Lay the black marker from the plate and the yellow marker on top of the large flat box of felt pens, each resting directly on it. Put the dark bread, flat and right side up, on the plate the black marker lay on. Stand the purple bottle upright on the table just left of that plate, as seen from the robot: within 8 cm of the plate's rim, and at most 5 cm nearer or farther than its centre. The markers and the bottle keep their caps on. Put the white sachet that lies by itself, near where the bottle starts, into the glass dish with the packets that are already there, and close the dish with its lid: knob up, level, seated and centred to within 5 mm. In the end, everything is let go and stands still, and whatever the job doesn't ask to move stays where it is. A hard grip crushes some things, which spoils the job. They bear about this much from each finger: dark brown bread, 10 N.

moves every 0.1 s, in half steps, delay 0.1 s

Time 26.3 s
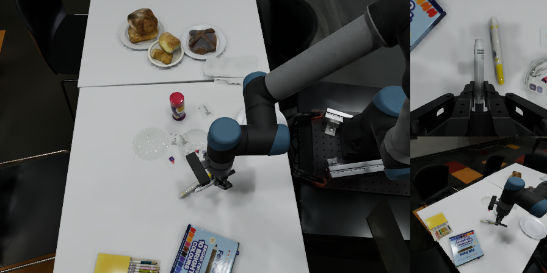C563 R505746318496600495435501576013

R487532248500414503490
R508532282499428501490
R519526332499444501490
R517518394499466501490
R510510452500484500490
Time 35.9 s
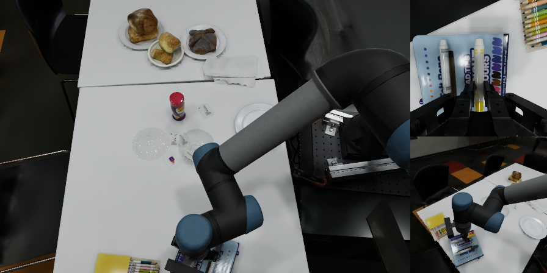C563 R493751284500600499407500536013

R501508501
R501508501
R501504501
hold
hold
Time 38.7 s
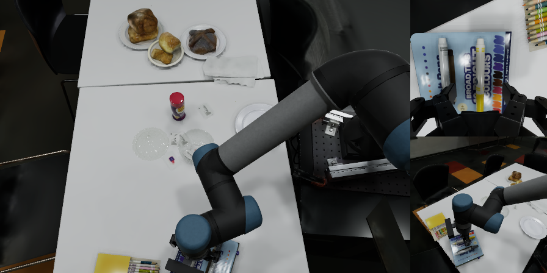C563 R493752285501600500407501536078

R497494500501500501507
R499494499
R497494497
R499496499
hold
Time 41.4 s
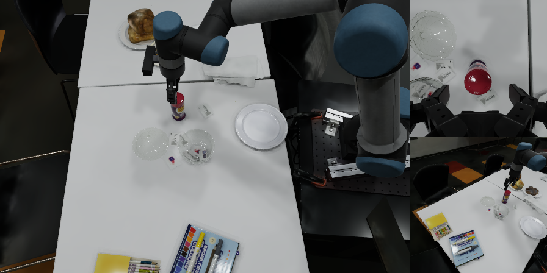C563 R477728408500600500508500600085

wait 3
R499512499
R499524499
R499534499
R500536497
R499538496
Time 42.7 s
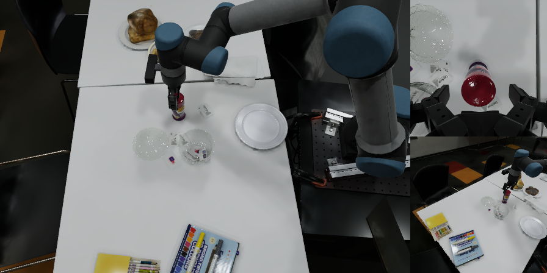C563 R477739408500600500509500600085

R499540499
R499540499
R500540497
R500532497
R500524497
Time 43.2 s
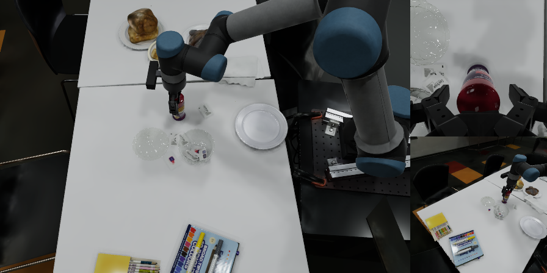C563 R477746408500600500509500600085

R500518497
R500516497
R500512497
R500508497499500499460
R500508497499500499460
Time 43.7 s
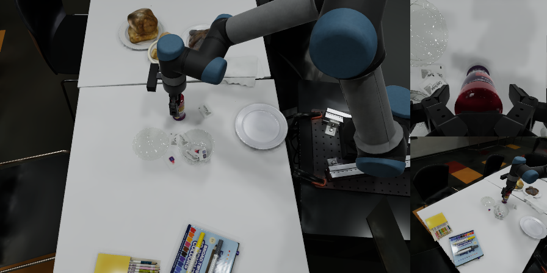C563 R477749407500600500509500600076

R499504499500500500460
R499500501500500500460
R500500500500500500460
R500500500500500500460
R500500500500500500460
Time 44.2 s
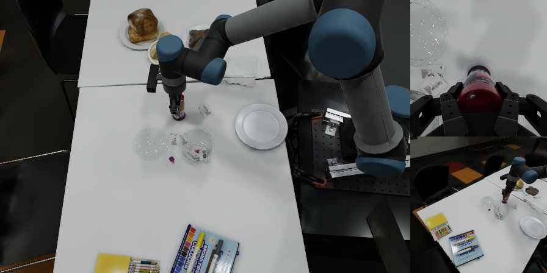C563 R477749407500600500509500600049

R500498500500500500460
R500492500
R500486500
R500474500
R499466501
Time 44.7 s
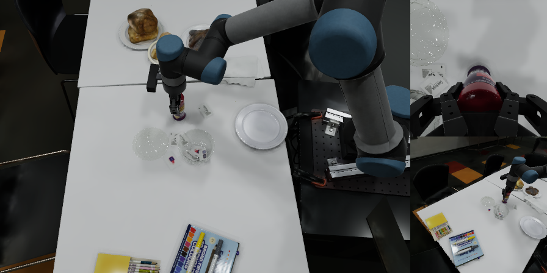C563 R478748407501600500509500600049

R499460501
R497460503
R497458503
R497460503
R497458503
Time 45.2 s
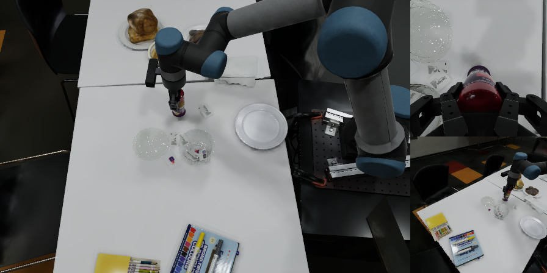C563 R478740407501600499509500600049

R497458503
R497458503
R497458503
R497458503
R497458503
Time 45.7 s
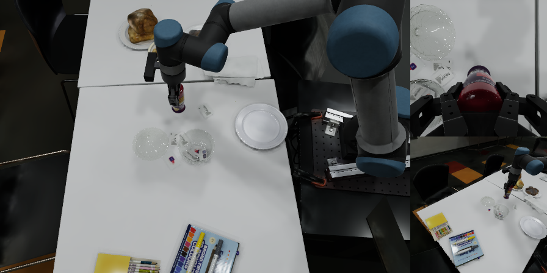C563 R478733407501600499509500600049

R497472503
R497482503
R497492503
R497492503
R497492503
R497492503
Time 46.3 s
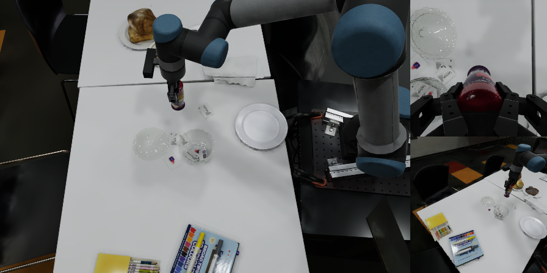C563 R478730407501600500509500600049

R499494501
R499496501
hold
hold
hold
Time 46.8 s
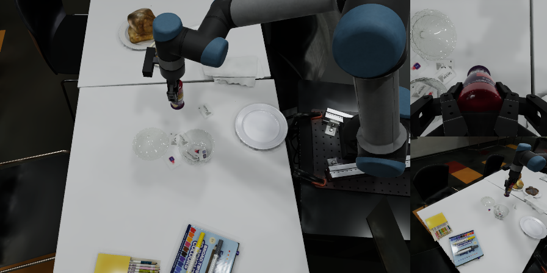C563 R478729407500600500509500600049

hold
R509498492
R529494470
R563488439
R598486406
R629488386
R655494373
R673504372
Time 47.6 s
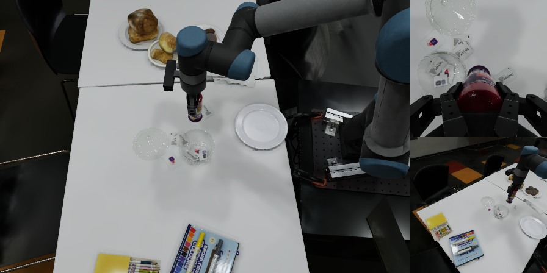C563 R500727388500600500509500600049

R684514375
R685526388
R675530403
R653534421
R620530441
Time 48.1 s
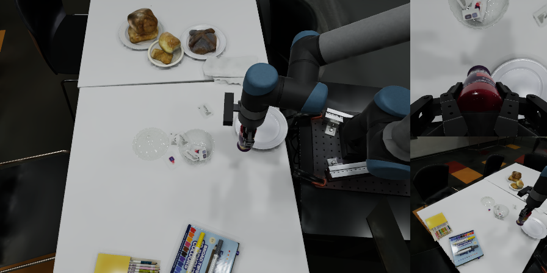C563 R539732364500600500509500600049

R576522465
R536512483
R512506495
R503504497
R503504500
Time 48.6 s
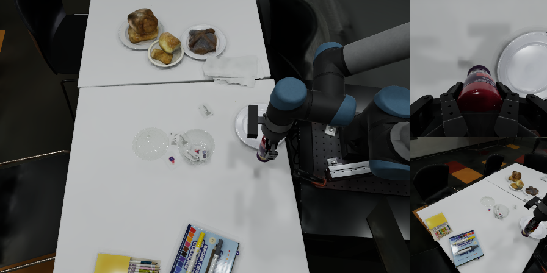C563 R549734359500600500509500600049

R501504499
R501504499
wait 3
R503512500
R503524500
R500534500
R500534500
R500534500
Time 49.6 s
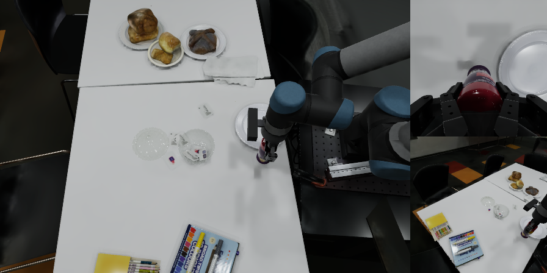C563 R549739359500600500509500600049

R501534499
R500524500
R500524500
R500526500
R500526500
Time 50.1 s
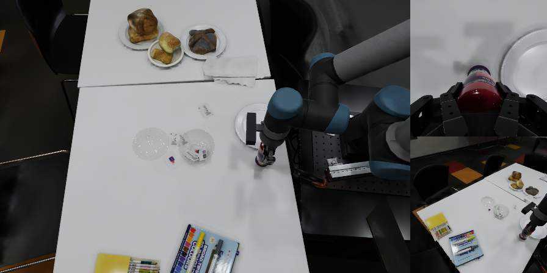C563 R549745359500600500509500600049

R503518500
R501510501
R503508500
R500504500500500500536
R500502500500500500536
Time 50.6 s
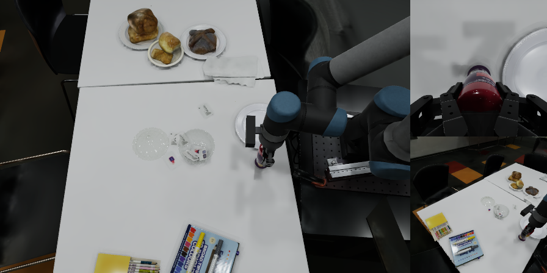C563 R549748359500600500509500600052

R500500500500500500536
R500500500500500500529
R500488500500500500516
R500476500
R500466500
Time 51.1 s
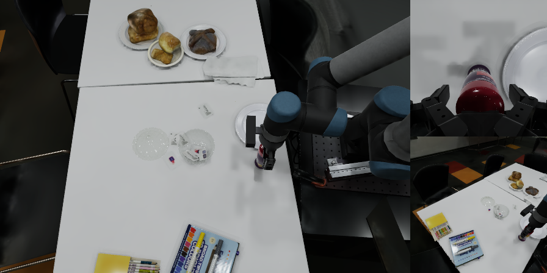C563 R549747359500600500509500600085

R497464500
R497464500
R496464501
R499464501
R497464500
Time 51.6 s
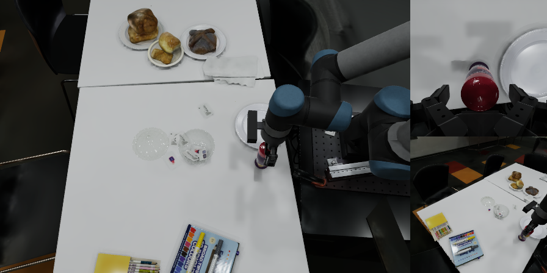C563 R549738359500600500509500600085

R497462500
R496462501
R499466501
R499478501
R497490500
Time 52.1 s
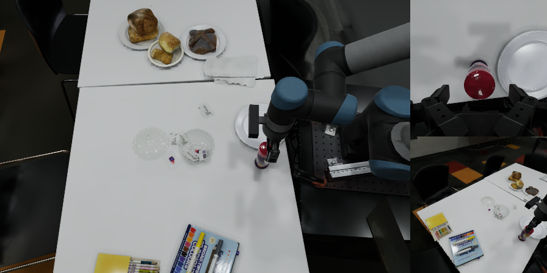C563 R550732359500600500509500600085

R496496501
R496496501
R499496501
R497498500
hold
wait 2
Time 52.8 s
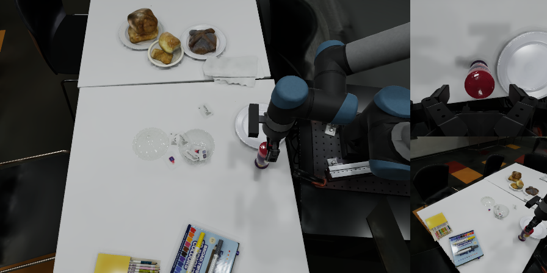C563 R549732359500600500509500600085

hold
R490496510
R461490534500508500500
R417482572500516500500
R377480617500526500500
R352482664500532500500
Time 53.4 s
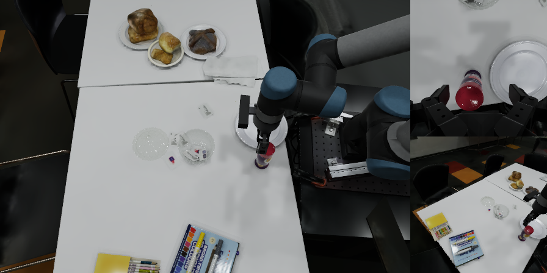C563 R537729370500600500517500599085

R345488709500540500500
R349500752499544499500
R366514785499546499500
R423516691499530499500
R444526702500530500500
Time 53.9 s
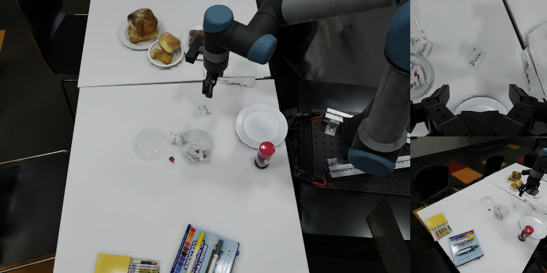C563 R505729423500600500547500588085

R462536726500532500500
R467534705500528500500
R490538689499526499500
R506544691499526499500
R515558740500532500500
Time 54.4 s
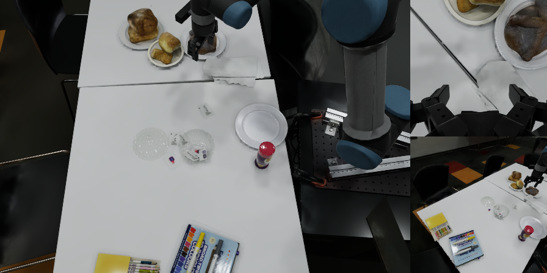C563 R500736467500600500564500577085

R527550682500526500500
R523536613500516500500
R512518549499508499500
R505508512
R501504501
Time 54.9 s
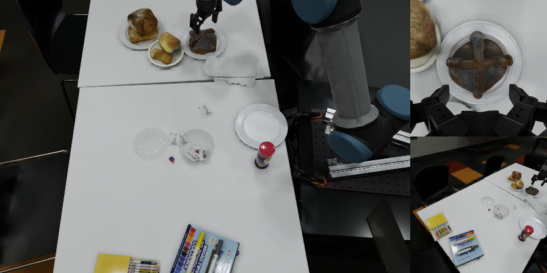C563 R504743492500600500573500568085

R500504500
R500504500
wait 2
R501514499500498500460
R503526500500498500460
R503534500500498500460
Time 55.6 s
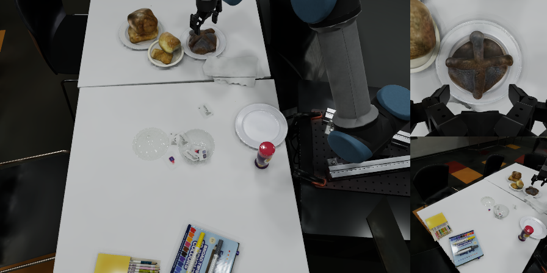C563 R504745492500600500572500569068

R503534503500498500470
R503526500500498500486
R503528500500500500495
R501530499
R501532499
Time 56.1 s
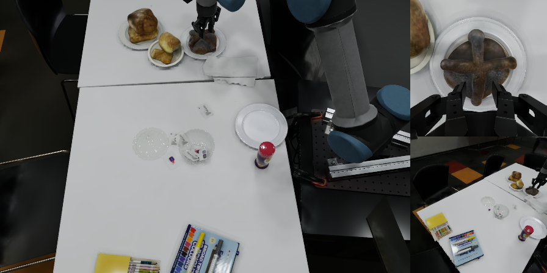C563 R504751492500600500572500569038

R501524499
R501518499
R501514499
R501510499
R503506497500500500480
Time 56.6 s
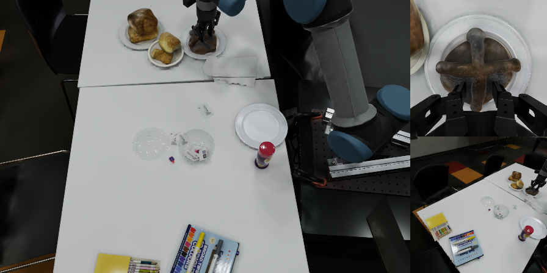C563 R504754492500600500572500569038

R501504499500500500480
R501502499500500500481
hold
hold
hold
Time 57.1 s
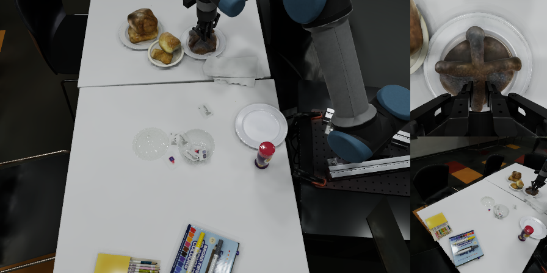C563 R504755492500600500572500569018

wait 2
R500492500
R500484500
R500474500
R499466501
R499460501
R497458503
R497458503
